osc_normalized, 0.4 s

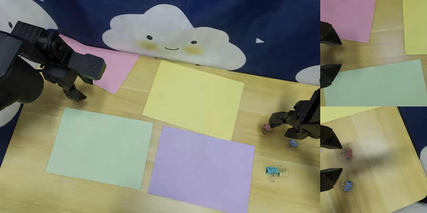R 390 -284 78, 7 -1 -100, -37 -93 -2, 40. L 393 303 102, 4 -5 -100, -99 15 -5, 39. Camera 174 33 793, 29 6 -96, 19 -98 0

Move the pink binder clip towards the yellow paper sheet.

[-0.031, 0.000, -0.043, 0.012, 0.073, -0.032, 0.27, -0.001, 0.023, -0.007, 0.077, 0.060, -0.086, 0.27]
